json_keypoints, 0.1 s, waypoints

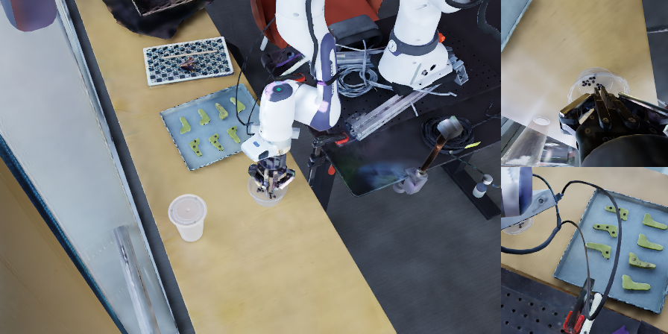R 505 174 26, 11 21 -97, -84 53 2, 12. Camera 849 869 1241, -22 -54 -82, -93 38 0
{"arm": {"points": [491.9, 149.3, 143.0, 518.0, 166.0, 26.0, 491.3, 182.9, 26.8]}}

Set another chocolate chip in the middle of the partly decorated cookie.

{"arm": {"points": [492.2, 155.1, 143.8, 521.5, 174.4, 27.9, 494.9, 192.3, 28.6]}}
